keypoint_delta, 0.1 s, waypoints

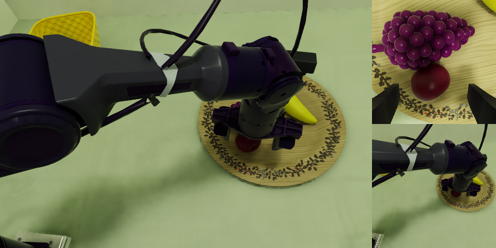R 72 459 260, 0 99 15, 96 4 -27, 82. Camera 511, -10 83 55, 99 11 0

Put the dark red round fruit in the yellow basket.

R498514504495499504504501503
